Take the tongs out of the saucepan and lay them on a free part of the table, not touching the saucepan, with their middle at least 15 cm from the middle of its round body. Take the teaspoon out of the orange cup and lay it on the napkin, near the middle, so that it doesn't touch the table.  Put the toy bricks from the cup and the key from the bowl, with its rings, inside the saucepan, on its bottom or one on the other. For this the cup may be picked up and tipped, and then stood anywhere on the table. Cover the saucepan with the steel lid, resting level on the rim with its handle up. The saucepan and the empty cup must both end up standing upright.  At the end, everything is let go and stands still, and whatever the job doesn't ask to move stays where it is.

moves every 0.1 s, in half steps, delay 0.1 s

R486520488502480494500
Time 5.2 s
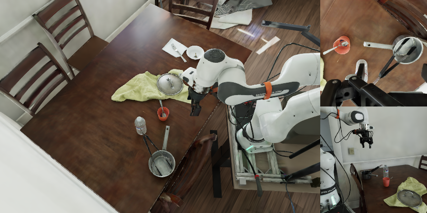C562 R537736371488599493506494400088e664667363

R474538478503460488500
R452568460507432478495
R432588451512412472495
R416598450519398469493
R406604450524392468500
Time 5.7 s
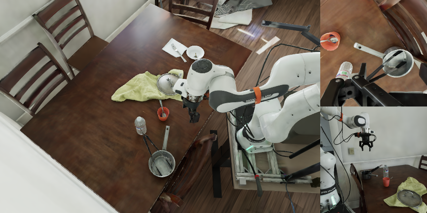C562 R533746365498600494538495407083e654665364

R400604451528390470495
R397602449530388474500
R397600449532388481495
R398598447535388485500
R401596447537388492494
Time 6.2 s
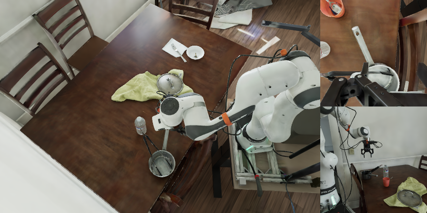C562 R517769353511597520591498459075e623663360

R402594445538388494500
R403594443536388500494
R404594442535388505500
R408594450532396507495
R418594456528404509500
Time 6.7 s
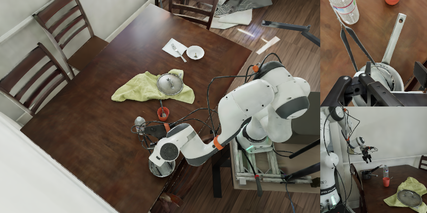C562 R503786344490590542598501521068e607668354

R438580477520430506500
R456564494511454505500
R472534502506476502500
R479512505503488502500
R486496503501492503500
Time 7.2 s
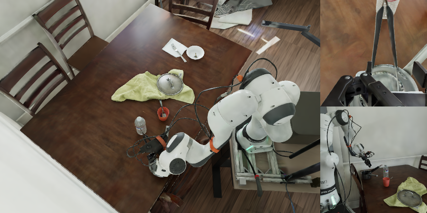C562 R494801340472585545584499554066e597672351

R486490500501494503500
R488490499
R490490500
R490492500
R492492502
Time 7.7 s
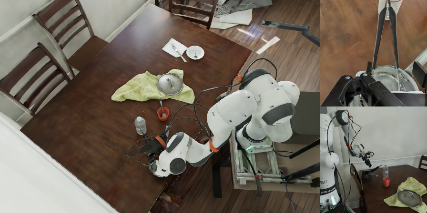C562 R493800340470585544583500556066e597672351

R496494502
R500496500
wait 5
R497522512500502500500
R491542523500504500500
R484566535
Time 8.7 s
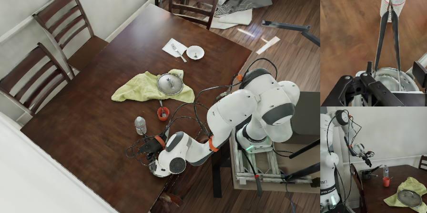C562 R492800341469584544582500557066e597673351

R477586540498508499500
R476584535497508501500
R474572528497506501500
R475548515499504502494
R479528505499504502494
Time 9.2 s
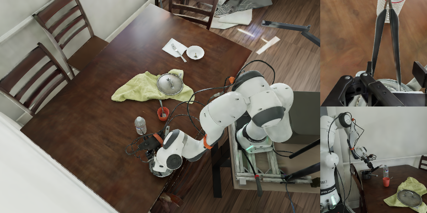C562 R490811348471584545583499556065e590676351

R483516500498504503488
R488514499498506503493
R490512500498506503460
R492514502499506502460
R492512502499504502460
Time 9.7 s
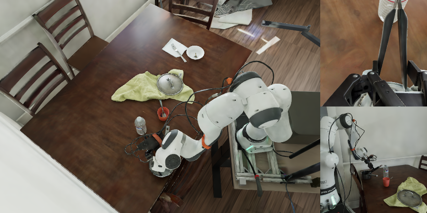C562 R489812347470584545583500555045e589678350

R492510502500502500460
R494506501500500500470
R498504499500500500481
R492478512497500498481
R486452524493500495481
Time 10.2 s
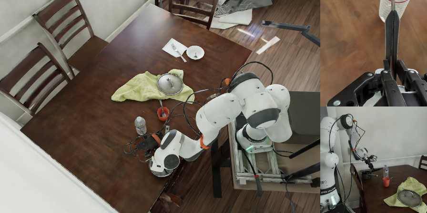C562 R488813348470584545584500554018e588678351

R482426529477500484490
R484402530460500473490
R494402520449498468490
R502410511445496467490
R514436500455494470490
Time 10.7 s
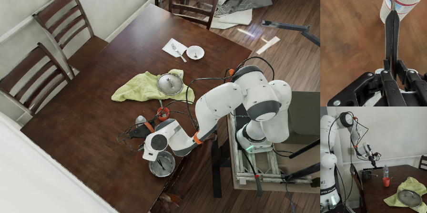C562 R483801353483595525586502552018e590676358

R522456489465492474490
R522474481478492483490
R520482477486494488490
R519486479494494491490
R520488482496494492490
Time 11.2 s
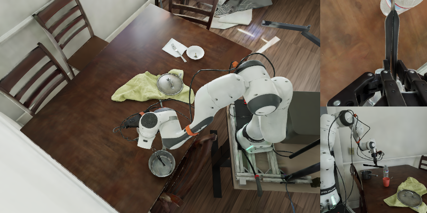C562 R483797354491599511585502552018e591675362

R517488485496496492490
R517488490495496494490
R513488492496496495490
R511488495
R508490498
